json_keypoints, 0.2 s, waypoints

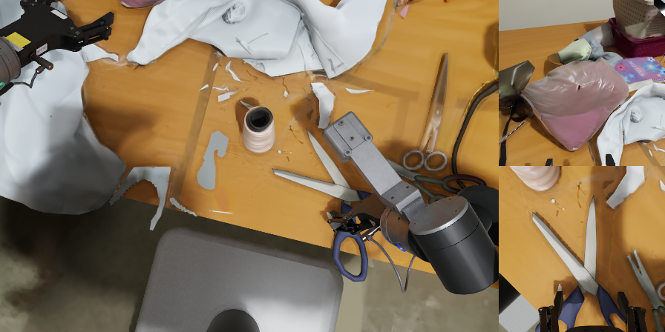R 310 -126 31, 18 19 -97, 72 -69 0, 69. L 465 305 129, 78 -26 -57, -31 -95 2, 70. Camera 214 9 764, 15 4 -99, 24 -97 -1
{"right": {"points": [288.2, -149.1, 146.7, 277.2, -95.5, 30.9, 342.0, -157.2, 30.8]}, "left": {"points": [372.1, 336.8, 197.1, 451.5, 262.3, 129.3, 479.4, 348.3, 127.8]}}

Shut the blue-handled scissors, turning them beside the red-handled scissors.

{"right": {"points": [288.1, -148.1, 143.4, 276.7, -94.3, 27.5, 342.3, -156.5, 27.5]}}
